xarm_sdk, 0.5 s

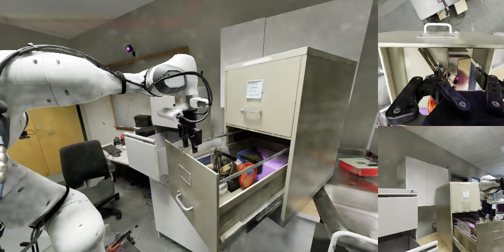R 350 -205 412, 3 -1 -100, 43 90 0, 65. Camera -86 -492 638, 81 53 -24, 54 -84 -5
arm.set_servo_cartesian([349.8, -205.4, 412.4, 179.9, 1.6, 154.7])
arm.set_gripper_position(633)

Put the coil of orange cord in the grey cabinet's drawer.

arm.set_servo_cartesian([367.7, -217.7, 418.6, 179.7, -0.1, 154.7])
arm.set_gripper_position(630)
